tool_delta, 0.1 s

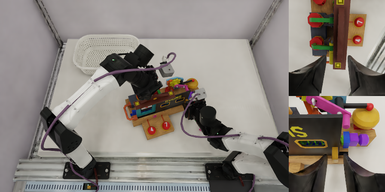R 191 863 463, -30 27 91, 95 0 32, 32. L 7 712 431, 50 84 21, 36 2 -93, 41. Camera 958, -1 86 50, 100 1 0

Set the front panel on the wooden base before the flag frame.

R504498498503503500501 L500500500500500500501
